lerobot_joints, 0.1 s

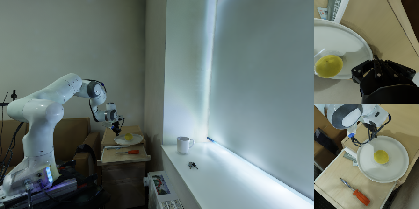R joints 22 59 4 -81 -13 158 33, 711 346 64, 29 12 -95, -1 99 12, 0. Camera -214 -848 562, 79 60 -13, 61 -79 0
{"j1.pos": 22.3, "j2.pos": 59.1, "j3.pos": 3.8, "j4.pos": -80.7, "j5.pos": -12.5, "j6.pos": 157.7, "j7.pos": 33.4, "grip.pos": 0}

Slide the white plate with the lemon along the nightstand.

{"j1.pos": 21.8, "j2.pos": 59.2, "j3.pos": 4.6, "j4.pos": -80.7, "j5.pos": -12.3, "j6.pos": 157.4, "j7.pos": 32.7, "grip.pos": 0}
